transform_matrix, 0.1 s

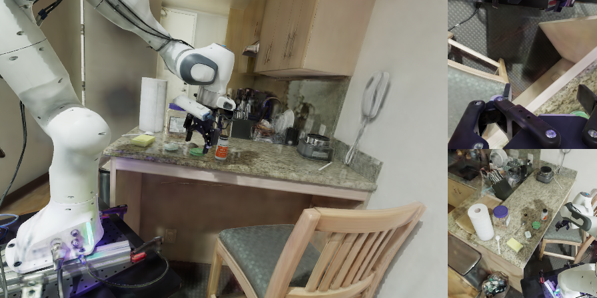R 365 -73 95, 1 20 -98, -4 98 19, 86. Camera -200 -662 349, 74 60 -29, 66 -74 16
matrix: -0.999 -0.042 0.008 0.365 -0.039 0.980 0.195 -0.073 -0.016 0.195 -0.981 0.095; gripper: 0.086

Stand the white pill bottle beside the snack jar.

matrix: -0.961 -0.274 -0.029 0.454 -0.276 0.954 0.114 -0.049 -0.003 0.118 -0.993 0.119
